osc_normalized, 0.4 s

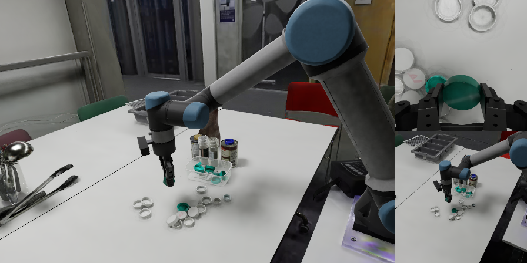R 616 232 112, -1 0 -100, 82 -57 -1, 37. Camera 69 754 617, 56 -72 -41, -80 -59 -6

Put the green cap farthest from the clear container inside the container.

[0.007, -0.051, -0.010, 0.007, -0.007, 0.014, 1.00]
